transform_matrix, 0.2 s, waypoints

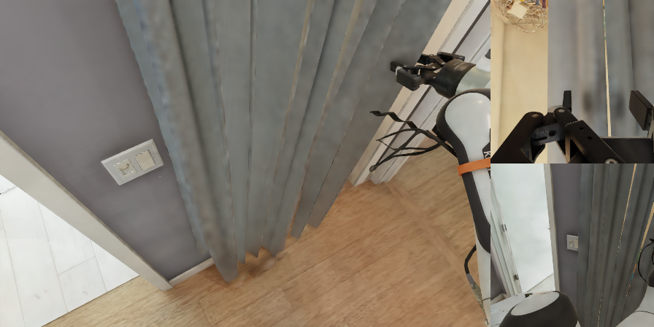R 555 -558 1269, 90 10 -42, -11 99 -1, 60. Camera 138 -7 1857, 44 -17 -88, -35 -94 0
matrix: -0.418 -0.108 0.902 0.555 -0.050 0.994 0.096 -0.558 -0.907 -0.005 -0.421 1.269; gripper: 0.060

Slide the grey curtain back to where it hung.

matrix: -0.424 -0.098 0.900 0.546 -0.043 0.995 0.088 -0.514 -0.904 -0.001 -0.427 1.270; gripper: 0.059
